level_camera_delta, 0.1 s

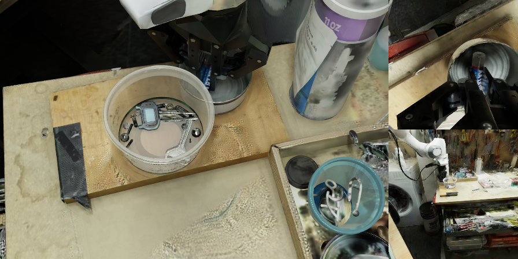R 18 520 335, 0 100 1, 95 0 -31, 14. Camera 562, 0 89 45, 100 0 0

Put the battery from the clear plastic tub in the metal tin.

R499500500500500500487
